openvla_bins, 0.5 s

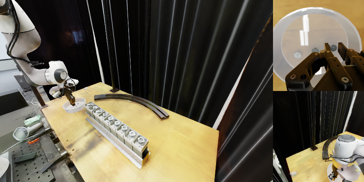R -531 107 822, 2 88 48, -78 -29 56, 24. Camera 501, -2 -87 -48

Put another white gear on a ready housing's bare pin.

128 109 117 128 128 128 1
